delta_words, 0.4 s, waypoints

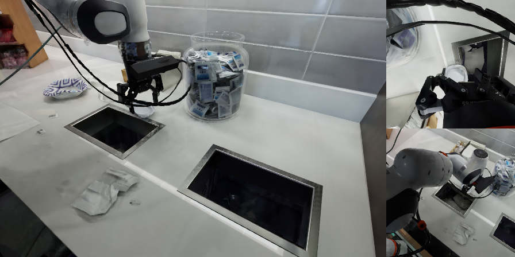R -168 334 551, -2 100 -1, -71 -2 -70, 88. Camera 381, -1 61 79, 100 1 0

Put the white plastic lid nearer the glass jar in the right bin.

R left 3 down 36 away 20 cw 1 tipright 1
